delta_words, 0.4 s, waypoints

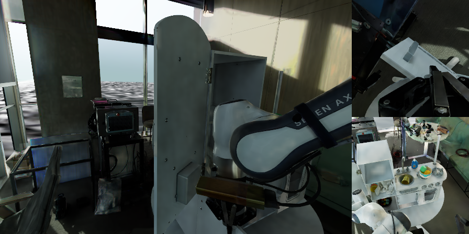R 155 394 378, 7 99 -8, -89 10 45, 0. Camera 743, 1 22 98, 100 -3 0

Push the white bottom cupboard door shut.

R right 77 up 1 away 53 tipaway 1 ccw 12 tipleft 2
